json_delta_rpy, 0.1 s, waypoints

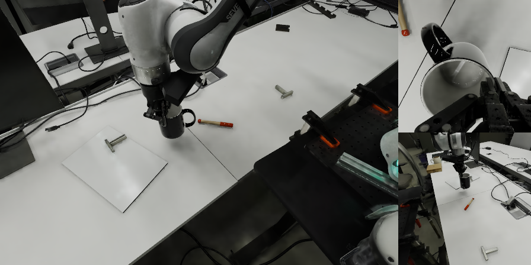R 472 376 140, -2 1 -100, -57 82 2, 6. Camera 23 504 633, 55 -31 -77, -52 -85 -3

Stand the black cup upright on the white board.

{"arm": {"position": {"x": -1.9, "y": 28.3, "z": 1.4}, "rotation": {"roll": -0.9, "pitch": -1.0, "yaw": -2.7}, "grip": 0.00}}
